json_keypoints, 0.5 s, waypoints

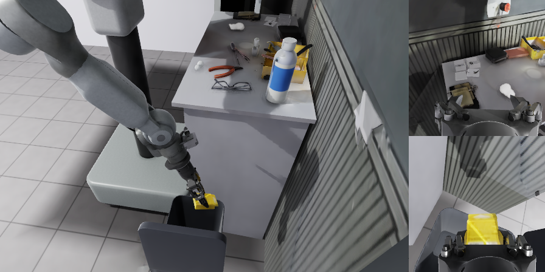R 413 -508 -247, 45 -14 -88, 33 -89 30, 57. L 298 449 215, 77 -30 -57, -37 -93 -1, 89. Camera 479 -927 477, -11 70 -71, 99 16 0
{"right": {"points": [359.1, -491.5, -140.7, 400.4, -473.3, -258.4, 425.6, -542.4, -234.9]}, "left": {"points": [206.3, 485.3, 283.3, 278.0, 398.5, 214.7, 318.8, 500.0, 216.0]}}

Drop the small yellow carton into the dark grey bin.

{"right": {"points": [321.1, -494.2, -218.4, 354.1, -487.2, -338.9, 381.5, -547.6, -314.1]}}
